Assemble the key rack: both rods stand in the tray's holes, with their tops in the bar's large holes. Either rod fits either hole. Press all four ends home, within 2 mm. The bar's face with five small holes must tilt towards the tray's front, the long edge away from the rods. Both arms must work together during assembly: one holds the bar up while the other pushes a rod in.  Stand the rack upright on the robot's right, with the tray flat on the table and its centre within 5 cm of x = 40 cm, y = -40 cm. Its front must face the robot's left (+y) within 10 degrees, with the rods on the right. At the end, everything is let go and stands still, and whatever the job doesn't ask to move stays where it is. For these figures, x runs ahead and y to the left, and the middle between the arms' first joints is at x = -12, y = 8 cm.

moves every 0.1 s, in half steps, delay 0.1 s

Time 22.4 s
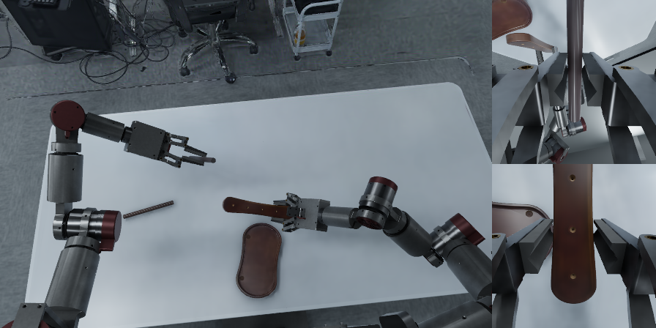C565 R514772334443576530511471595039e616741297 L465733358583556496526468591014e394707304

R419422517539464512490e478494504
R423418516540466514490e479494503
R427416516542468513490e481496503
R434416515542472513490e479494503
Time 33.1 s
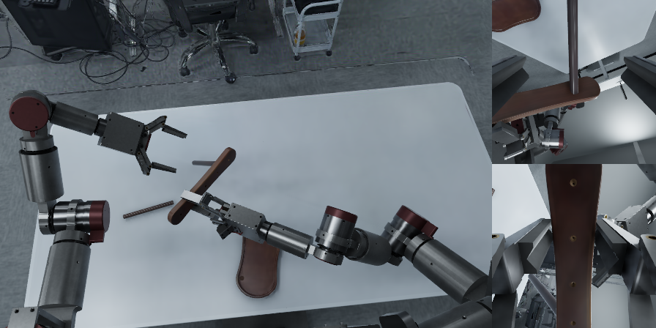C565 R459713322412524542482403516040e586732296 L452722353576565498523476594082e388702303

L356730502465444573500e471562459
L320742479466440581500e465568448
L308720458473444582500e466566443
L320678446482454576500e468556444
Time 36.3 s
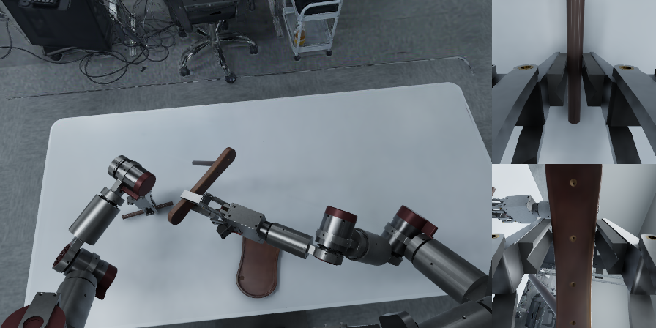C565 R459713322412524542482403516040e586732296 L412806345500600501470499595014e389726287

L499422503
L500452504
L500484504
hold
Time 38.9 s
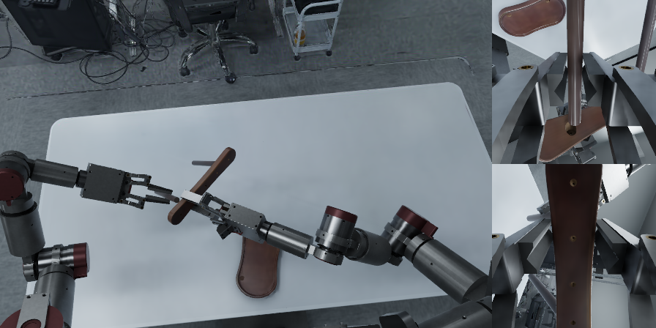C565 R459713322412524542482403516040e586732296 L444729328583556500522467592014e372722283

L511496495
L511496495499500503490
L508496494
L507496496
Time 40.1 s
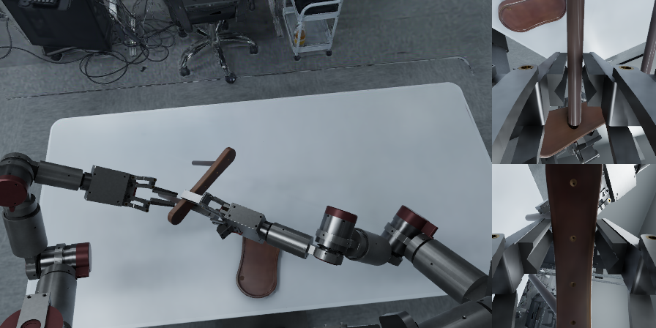C565 R459713322412524542482403516040e586732296 L448727326582557500522467592014e373722284

L504502498
L505498497
L506496495
L505498496
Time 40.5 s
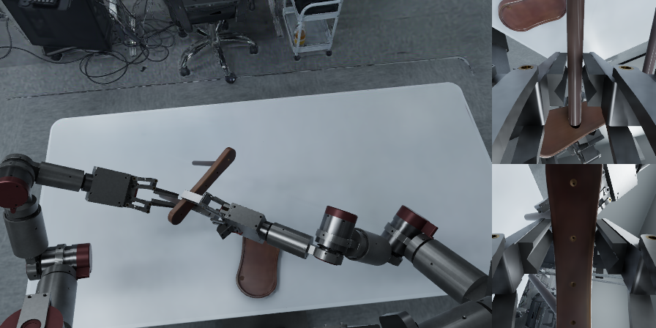C565 R459713322413524542481403516040e586732296 L449727325582557500522468592014e373723284

hold
hold
hold
L504494498
L505490496
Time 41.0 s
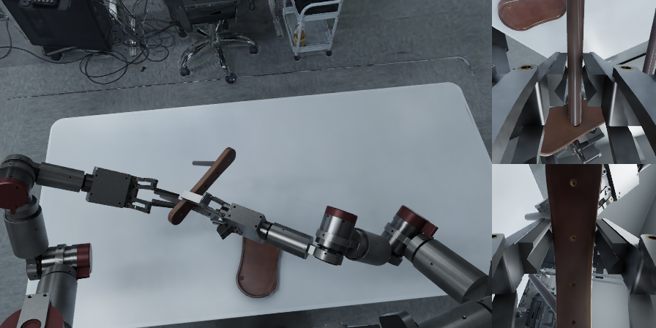C565 R459713322413524542481403516040e586732296 L449726325582557500522468592014e374723284

L504486494
L504484494
L503482492
L503478492
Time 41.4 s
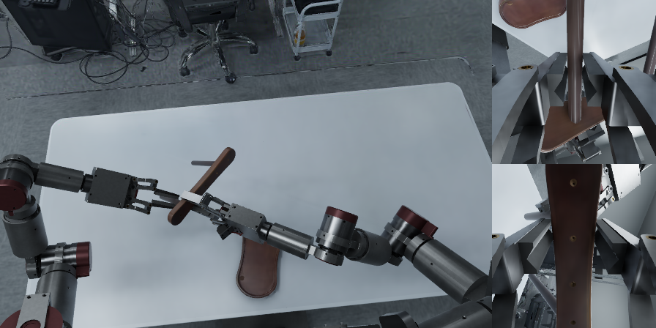C565 R459712321412523542482403516040e586732296 L450724323582558500522468592014e374722285

L502486495
L504492498
R501506502 L504496498
R501504502 L504496498
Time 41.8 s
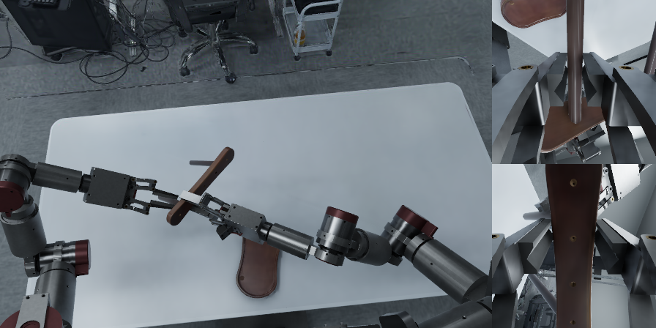C565 R459711321412522541483403516040e586732296 L449723323581559500522469593014e373721285

R501504502 L505494497
R502506504 L505494497
R502504504 L504496498
R501504502 L504496498
R504498498 L504496498
R505490496 L504496498
R505490496 L504496498
R504490494
R503494496499500498514
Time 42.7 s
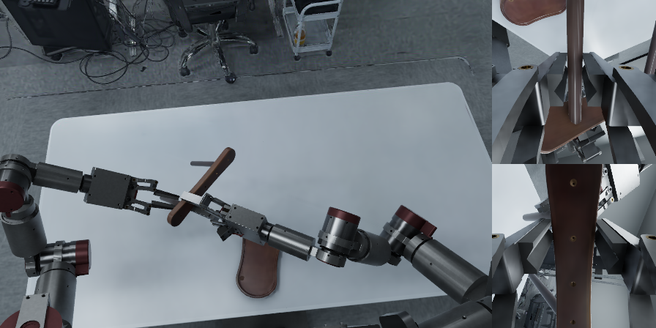C565 R460710320412523542482403516040e585731296 L450722322582558500523468592014e373721286

R500498500499500498507
R500500500500500500505
Re498506492
hold
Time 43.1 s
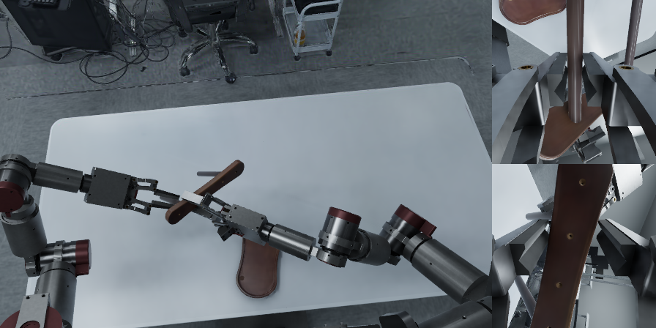C565 R460710320413524542481403516047e584731296 L451722322582557500522468592014e373721286

hold
hold
R513500522e513506503
R542496562500496500500e543512515
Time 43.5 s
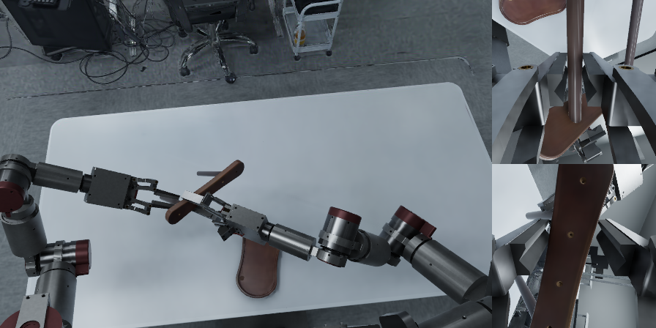C565 R460710320412524542481403516047e585732296 L451722322582557500522468592014e373721286

R551492573498494501500e552514519
R534498546e529508510
R511502513
hold
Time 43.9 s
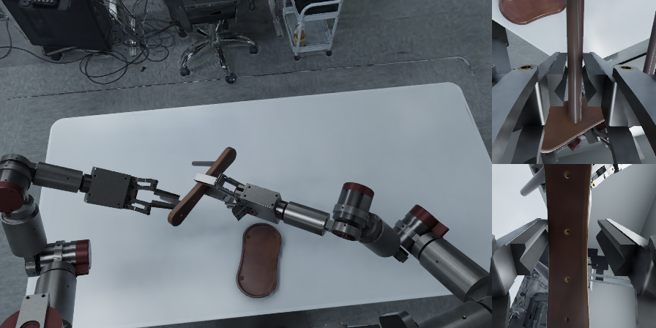C565 R467709331411524539481403516047e591733298 L451722322582557500522468592014e373721286

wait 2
R502502499
R504500498
R504500498
R504498498
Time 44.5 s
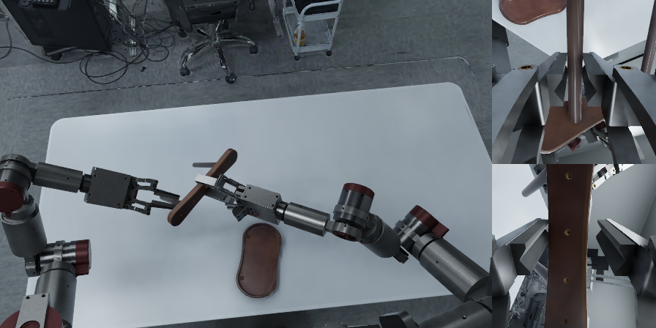C565 R468709330411524539481403516047e591734298 L451722322582557500523468592014e373721286

R506498499
R506498499
hold
R502502499500500500460
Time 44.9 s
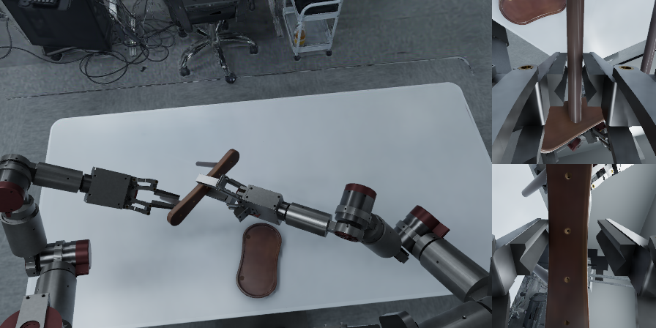C565 R468708330411524539481403516047e592734298 L451722322582557500523468592014e373721286

R502504499500500500460
R502504499500500500465
R502506499498500501465
R500506500498500501465
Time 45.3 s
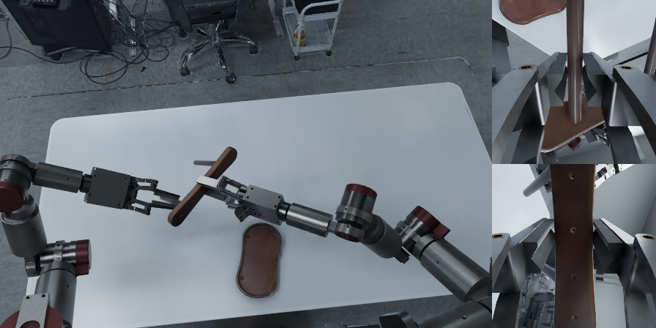C565 R469709330411524539481403517036e592734298 L451722322582557500523468592014e373721286

hold
hold
hold
hold
L500500500500500500540
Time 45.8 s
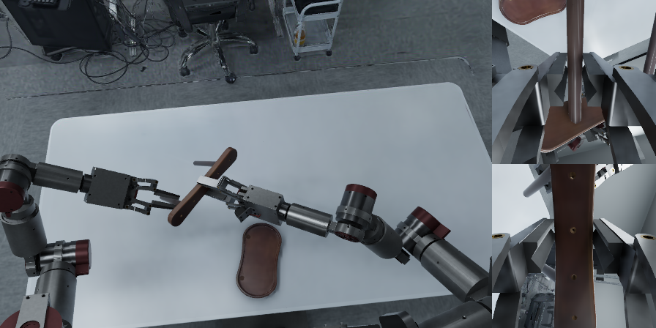C565 R469709330411524539482403517036e592734297 L451722322582557500523468592014e373721286

L498498501500500500540
L494496501500500500540
L489494501500500500540
L473480500500500500530
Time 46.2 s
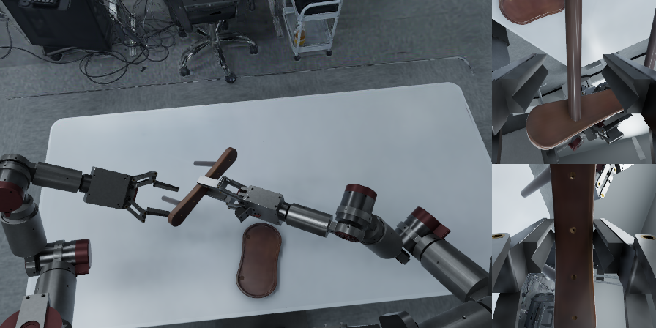C565 R469709330411524539482403517036e592734297 L450721322582557500523468592059e373720286

L461470502500500500518
L441456502500500500506
L426446503
L453464503
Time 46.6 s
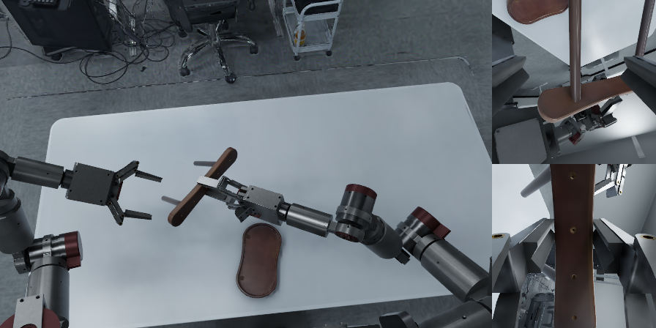C565 R469709330411524539482403517036e592734297 L441715322582557499523469592082e369715287

L486486503
hold
hold
R503516501499500494490e500500500
R508560498493496481490e498498501
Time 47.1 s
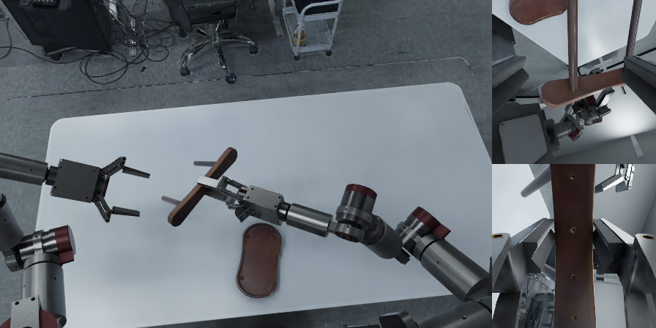C565 R469710330411524539481403517036e592734297 L437711323582557500523468592082e366712288

R518608491487488464490e495496503
R532642475481482452490e491492504
R548650448474472448490e489490505
R561638421473464449490e489490505
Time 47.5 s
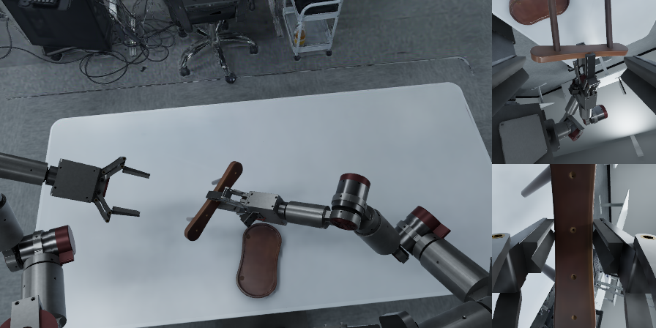C565 R476739324421557522447418522036e591733298 L437711323582557500523468592082e366712288

R571612405472458456490e489490505
R572580402473458464490e491490504
R561548416479466475490e491492504
R539522448487478486490e495494503
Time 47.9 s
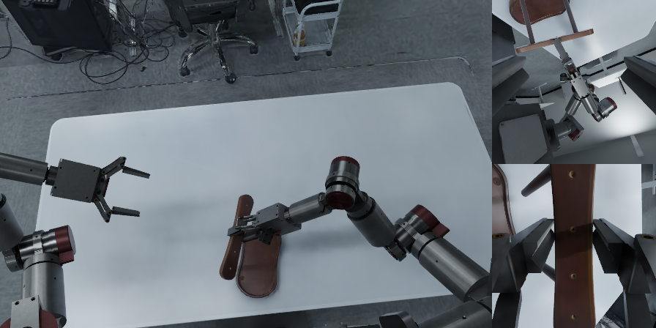C565 R489756307436577492423438517036e590732299 L437711323582557500523468592082e366712288

R514506480494490496490e496496502
R500500496
hold
hold
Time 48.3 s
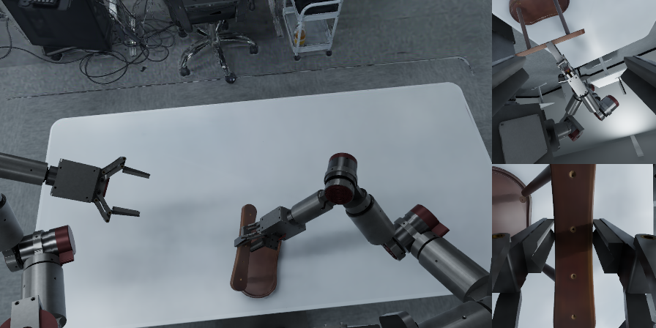C565 R492758303440579484420442514036e589731299 L437711323582557500523468592082e366712288

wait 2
R503506505e504502500
R507520514503502501490e514510497
R508524516e518514496
R506516508e510508497
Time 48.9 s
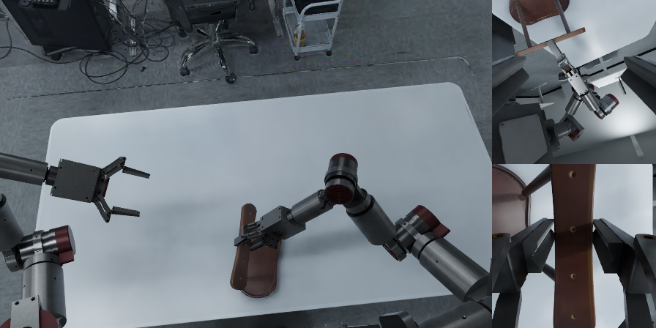C565 R492760304439578485420441514036e590732299 L437711323582557500523468592082e366712288

R503504501
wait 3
R501502502
R500504500
R500506500
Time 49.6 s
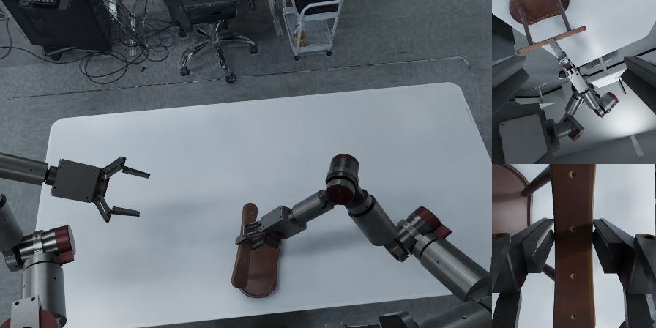C565 R493761305439578485420441514036e591733298 L437711323582557500523468592082e366712288

R500506500500502500490
R501506502
R500504500
R500504500
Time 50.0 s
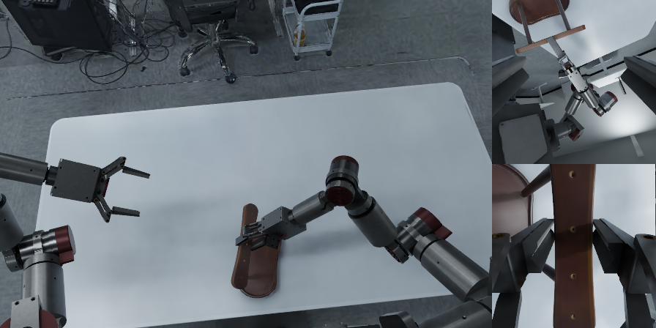C565 R493762304439578486421441515036e592733298 L437711323582557500523468592082e366712288

R500506500
R500504500
hold
hold
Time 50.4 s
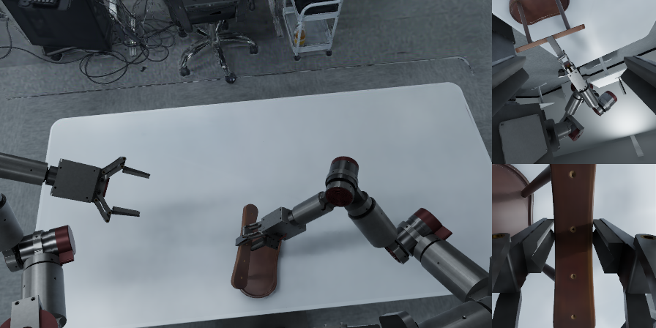C565 R493763304439578486421441515036e592734298 L437711323582557500523468592082e366712288

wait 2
R503504501
R503506501
R502508499
R500508500
R500510500
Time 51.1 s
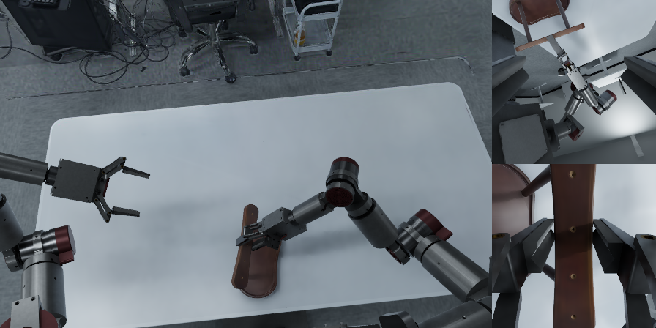C565 R493764305439578486421441515036e593734297 L437711323582557500523468592082e366712288

R500508500
R503506501
R504506500
R504506500
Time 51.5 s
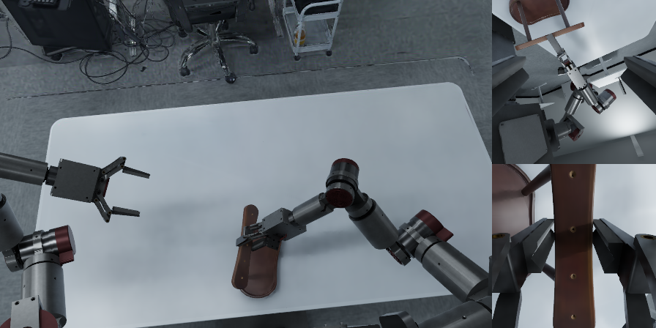C565 R493765305439578486421441514036e593735297 L437711323582557500523468592082e366712288

R502504499
R502504499
R504506500
R504506500
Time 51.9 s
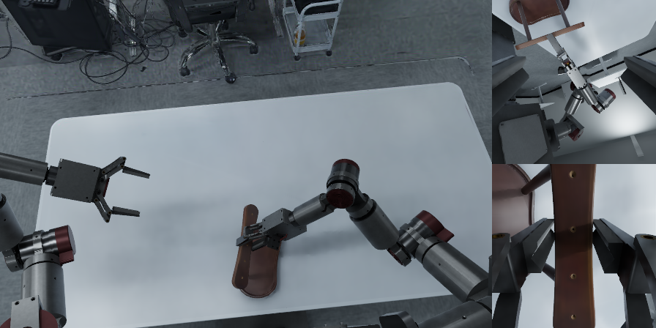C565 R493765305438578486421440514036e594735297 L437711323582557500523468592082e366712288

R504506500
R504506500
R504508500
R506510499e512502505
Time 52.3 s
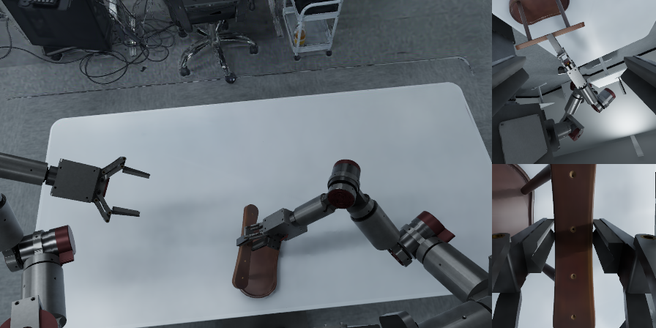C565 R493765305438577486422439513036e595736296 L437711323582557500523468592082e366712288

R507510501e513502505
R508510503
R505508502
R504508500
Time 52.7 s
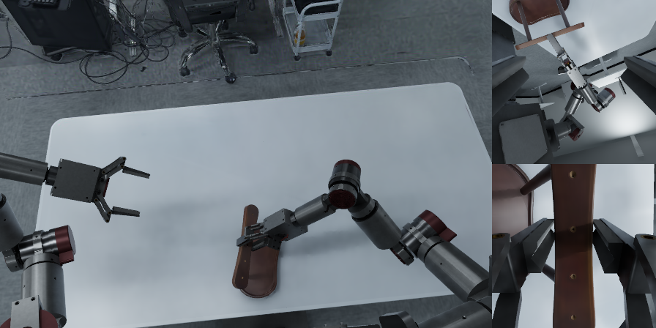C565 R493765305437577486422439514036e595736297 L437711323582557500523468592082e366712288

R504508500
R504508500
R504508500
R505508502
R504508500
R504508500
R500500500
R496492500
R501488502502500499540
R508486503502500499540
R528468506500500500540
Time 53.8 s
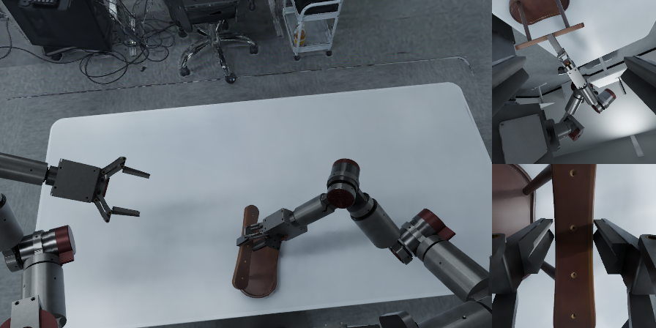C565 R495765305439578486421441514059e595735299 L437711323582557500523468592082e366712288

R541448511500500500524
R558436509500500500509
R566432503
R579434497
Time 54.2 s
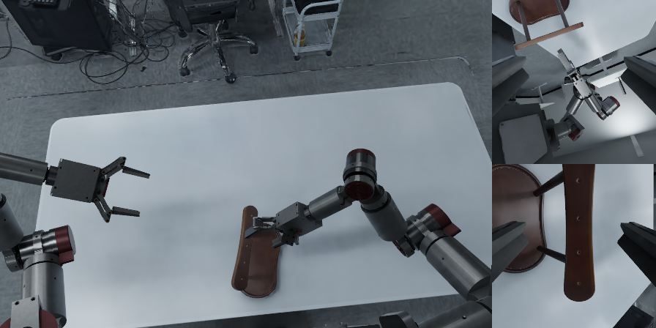C565 R504755305439578486421441514082e597732302 L437711323582557500523468592082e366712288

R585434492
R551462495
R514490502
hold
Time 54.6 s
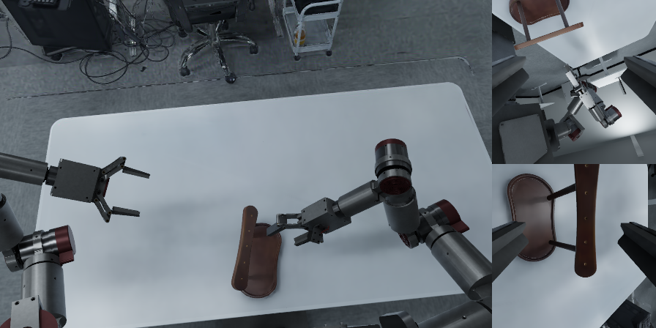C565 R516744304439578486421440513082e600730306 L437711323582557500523468592082e366712288

hold
R497510499499502498500e501502497
R491534495499504494500e502506495
R484568490500504487500e502512490
R480600487501506479500e503516487
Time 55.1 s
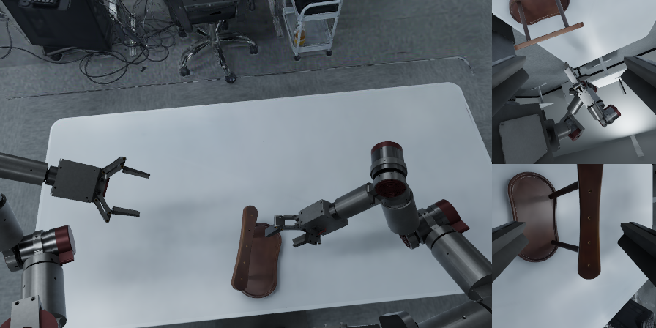C565 R515749304441580487419443515082e600731306 L437711323582557500523468592082e366712288

R482626486501508475500e504518485
R490642485505508473500e507520483
R504652485509506473500e509520482
R514652488514504473500e511520481
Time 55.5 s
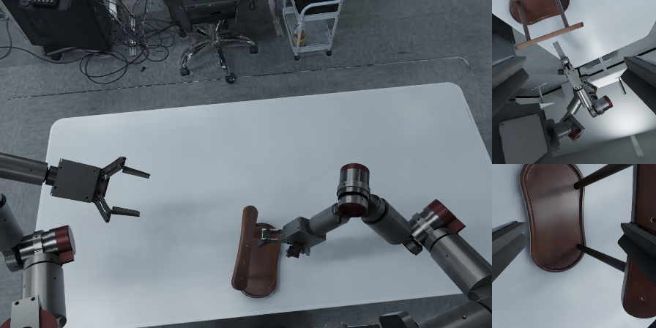C565 R513776302456590493411458519082e602734303 L437711323582557500523468592082e366712288

R523642493515502477500e510518484
R527620496514500482500e512514488
R528592498511498486500e509510491
R517554498506498490500e504506494
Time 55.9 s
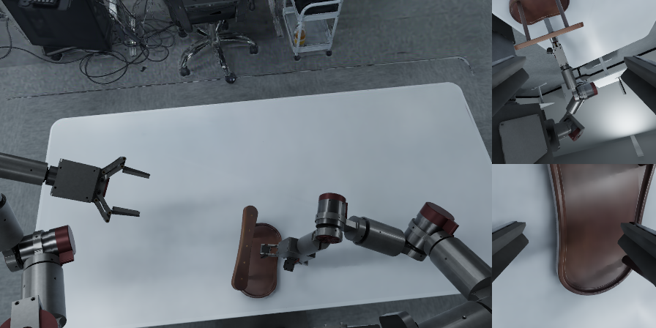C565 R517803301470595502406470517082e604738300 L437711323582557500523468592082e366712288

R506520499e499502498
R500504500
hold
hold
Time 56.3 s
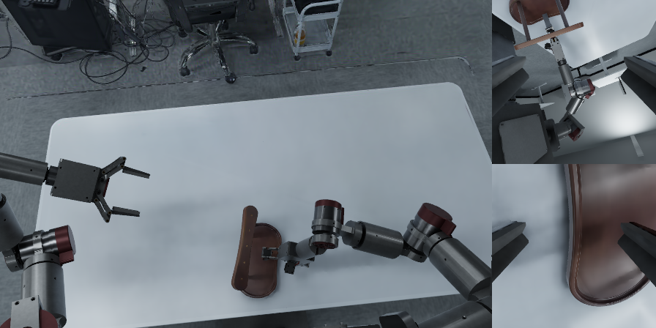C565 R519808301473596504405473516082e604738299 L437711323582557500523468592082e366712288

hold
R500498496
R499496494
R498498496500500500460
R499500498501500502460
R500500500500500500460
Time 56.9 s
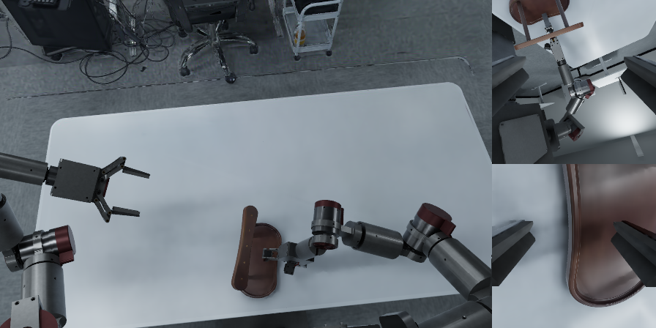C565 R518807300473596504405473516063e604738299 L437711323582557500523468592082e366712288

R502500499500500500460
R499498498500500500462
R500500500500500500476
R500500500500500500490
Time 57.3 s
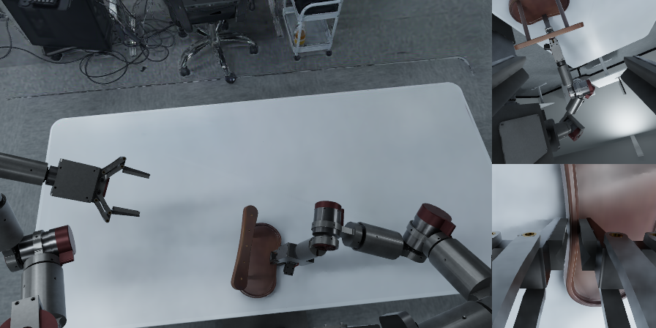C565 R518807300472596504405472515011e604738299 L437711323582557500523468592082e366712288

R501502502500500500491
R500500500500500500491
R500486500
R500472500
R500480500
R498492501
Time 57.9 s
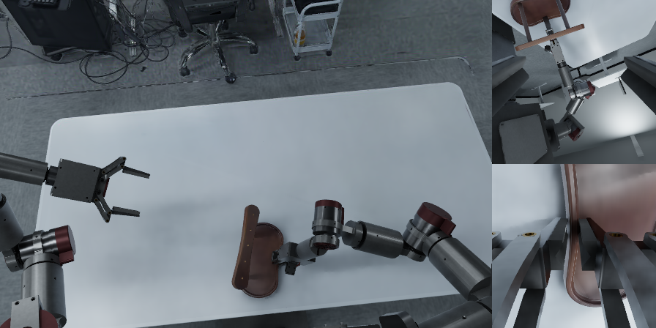C565 R519805300474596504405473516011e603738300 L437711323582557500523468592082e366712288

hold
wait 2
R500500509500506500491e497500499
R502500537502522499491e498498501
R508500570502544499491e496496502
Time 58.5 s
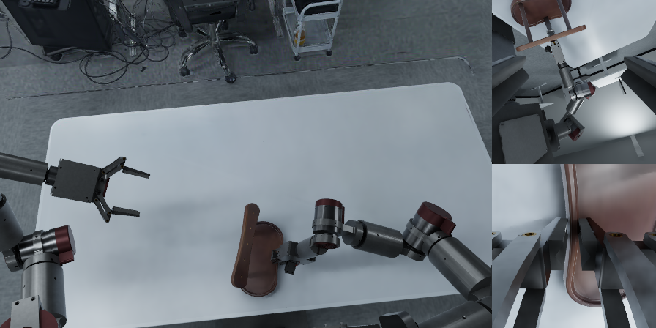C565 R519804302473596505406473520011e603737300 L437711323582557500523468592082e366712288

R517498599500560500491e495496503
R528498616499572498491e494494505
R540498623499582498491e491492504
R550498620502584499491e494492505
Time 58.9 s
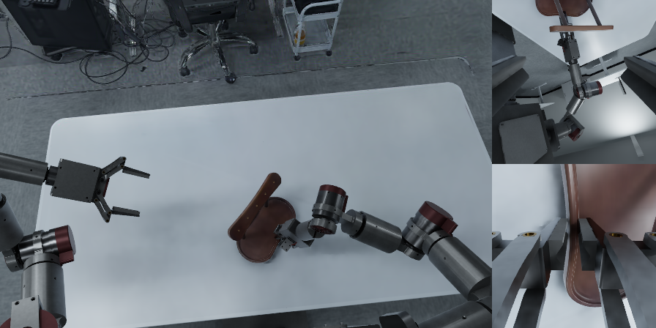C565 R523804322479596516426474561011e602737301 L437711323582557500523468592082e366712288

R558500610503580501491e495494504
R563500596503574501491e496494506
R559502576500564500491e495494504
R549502554500548500491e495494504
